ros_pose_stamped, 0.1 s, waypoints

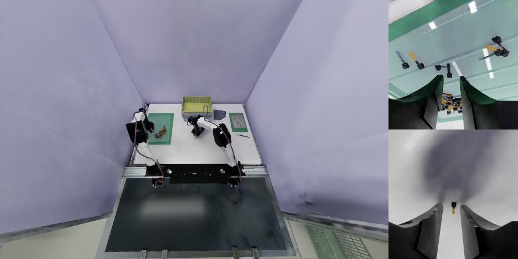R 328 -11 23, 12 -12 -99, -64 -77 2, 29. L 390 431 26, 5 13 -99, 93 -37 -1, 23. Camera -169 17 954, 52 -1 -85, -1 -100 1
right_pose: {position: {x: 0.3283, y: -0.0106, z: 0.0229}, orientation: {x: 0.937, y: -0.340, z: 0.075, w: 0.037}}
right_gripper: {position: 0.0286}
left_pose: {position: {x: 0.3895, y: 0.4306, z: 0.0258}, orientation: {x: -0.827, y: -0.558, z: -0.056, w: 0.041}}
left_gripper: {position: 0.0230}

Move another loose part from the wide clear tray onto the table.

right_pose: {position: {x: 0.3264, y: -0.0123, z: 0.0149}, orientation: {x: 0.937, y: -0.340, z: 0.074, w: 0.035}}
right_gripper: {position: 0.0300}
left_pose: {position: {x: 0.3854, y: 0.4302, z: 0.0179}, orientation: {x: -0.831, y: -0.552, z: -0.054, w: 0.043}}
left_gripper: {position: 0.0231}
